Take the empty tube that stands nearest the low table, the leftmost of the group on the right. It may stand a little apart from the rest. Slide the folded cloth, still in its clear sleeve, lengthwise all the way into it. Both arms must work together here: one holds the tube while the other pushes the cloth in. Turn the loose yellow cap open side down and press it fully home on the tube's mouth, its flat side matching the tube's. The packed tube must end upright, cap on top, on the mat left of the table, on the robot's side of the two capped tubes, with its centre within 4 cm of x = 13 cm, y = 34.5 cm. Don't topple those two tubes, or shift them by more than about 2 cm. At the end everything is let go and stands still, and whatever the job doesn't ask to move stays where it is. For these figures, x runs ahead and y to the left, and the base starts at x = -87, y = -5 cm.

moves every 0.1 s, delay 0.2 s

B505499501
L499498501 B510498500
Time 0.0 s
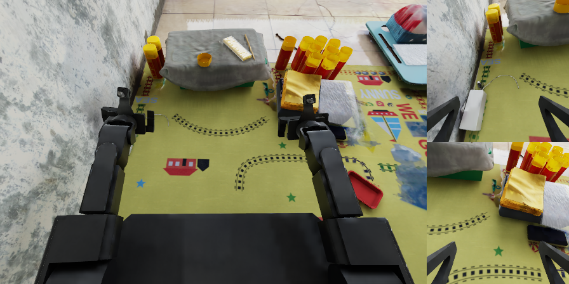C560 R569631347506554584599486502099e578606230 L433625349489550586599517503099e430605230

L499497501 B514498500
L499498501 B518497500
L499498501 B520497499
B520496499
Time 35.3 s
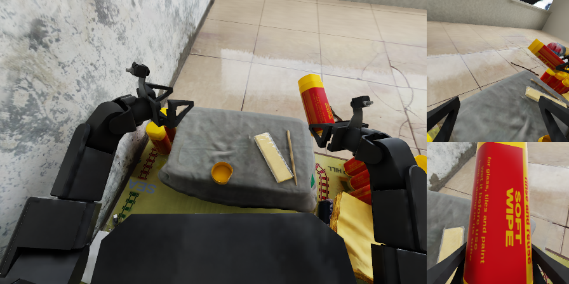C560 R575617332467553578595518527065e591604218 L481597341578524558562472427099e419601243

R460489493507492510490 L514492496496508492500
R460488494507493509490 L513492497496507493500
R460488493506493509490 L513493497497507493500
R459486493507492510490 L515492496496508491500
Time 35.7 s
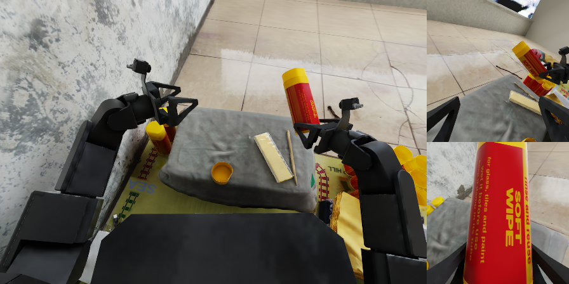C560 R562612330454541579589524539065e588605216 L486593339586517549551463423099e419600245

R462487493507492510490 L515494497496507492500
R462488493507492510490 L516492497496507492500
R461489493507492510490 L516492496496508492500
R461490493506493510490 L517491496497508492500
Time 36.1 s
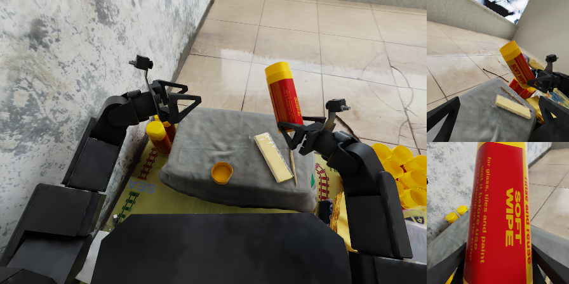C560 R548607329441526577580529552065e584607216 L489590337592509539538453420099e419599249

R462491494505493510490 L518491496496508491500
R463490494506492509490 L519491496496508491500
R466490496505493509490 L519492497496507492500
R477493498503496506490 L514495498498504494500
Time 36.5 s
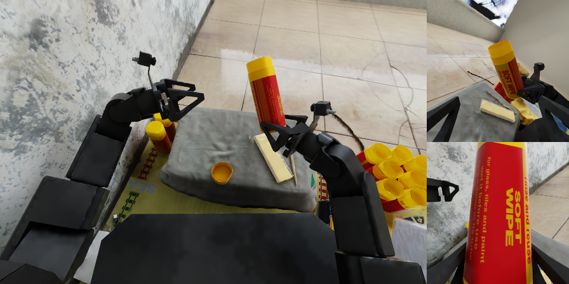C560 R532602325430510570569532564065e580608217 L494585334596499527522445419099e420599252

R480493499503497506490 L512496498498504495500
R481491500504497506490 L512496498497504495500
R480492500503496505490 L512495499499503496500
R483492501503497504490 L512495498499503496500
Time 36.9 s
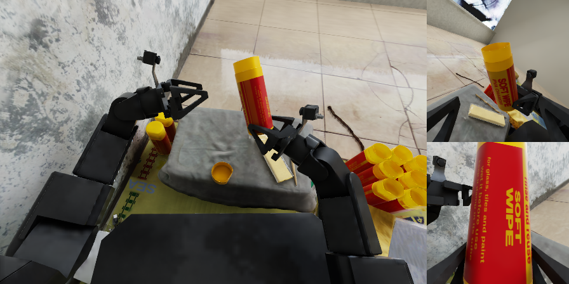C560 R527601324426504568564534568065e577609217 L496584334597495524516443420099e421599254

R487491502503498504490 L511496499498503496500
R488492502502498503490 L510496499499503497500
R488492502502498503490 L509496500499502497500
R489491502503498504490 L509496499499502496500
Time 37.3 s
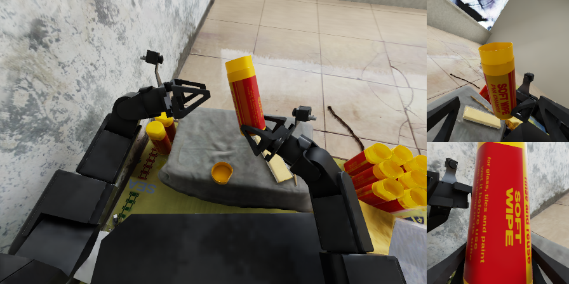C560 R522600323424500565561534571065e576609218 L498583333598492521513441420099e422599255

R488492502503498504490 L510496499499503496500
R490494503502499503490 L510497499499503497500
R492494503 L508497501
R494494503 L507497500
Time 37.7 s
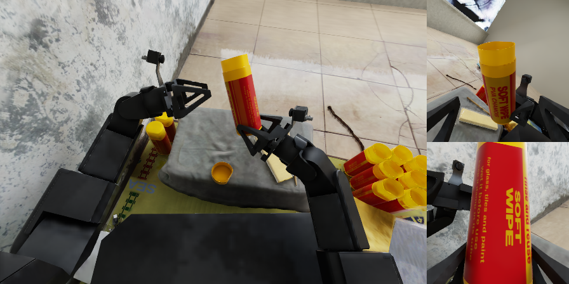C560 R520599323423496563558534574065e575609219 L499582333598490519509441420099e422598255

R495494502 L507498500
R495494502 L507498500
R496495502 L507498500
R498497501 L506498500
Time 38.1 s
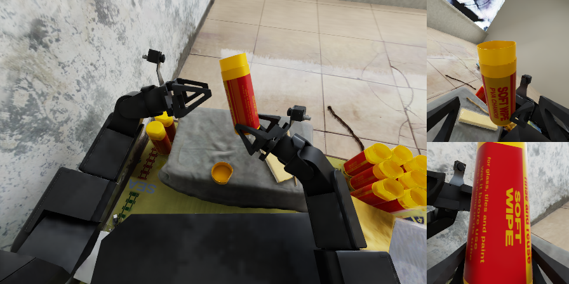C560 R519598323423495563558534574065e574609220 L499582333598490519509440420099e422598256

L503498500
hold
hold
hold
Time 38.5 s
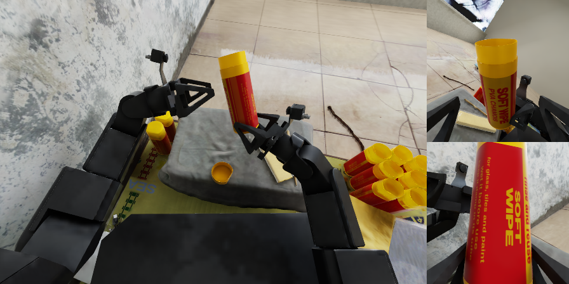C560 R518598323423495563558534574065e573610219 L501582333598488518507440420099e424599256

B495500496
B490500491
B486501487
B482501486
B480501484
B480501484
B479502484
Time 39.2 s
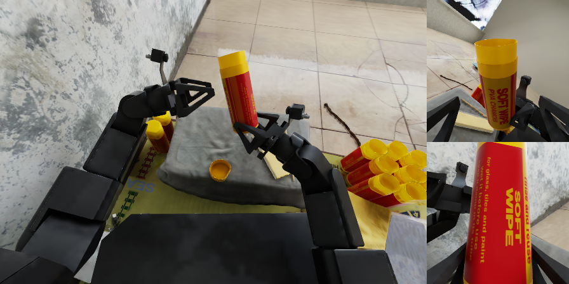C560 R517595321423494563558534574065e571607218 L499579330598488517507440420099e422596254

B480502484
B480502484
B480501484
B480501484
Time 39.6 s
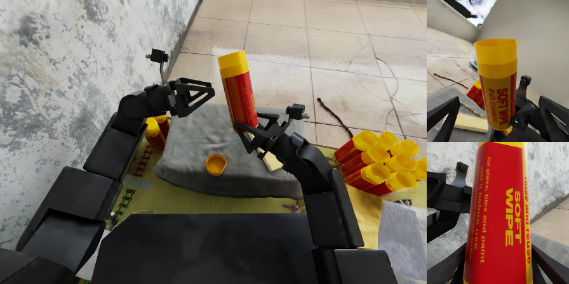C560 R518599318424494565559534573065e570611214 L500583328598488516506440420099e422600253

B480501485
B479501485
B479501485
B484497484
